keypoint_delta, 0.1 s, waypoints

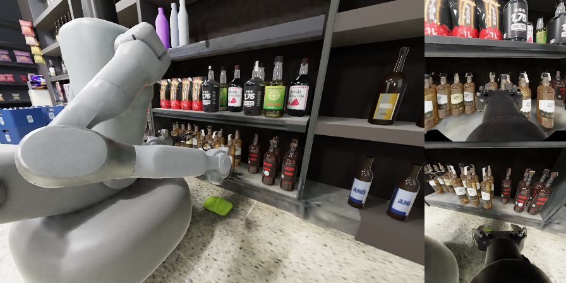R 89 390 688, 27 59 76, 95 -3 -32, 97. L -131 277 1088, 68 -3 73, 73 -1 -68, 48. Camera 517, 0 29 96, 100 0 0

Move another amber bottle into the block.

L508504491498502504504502498
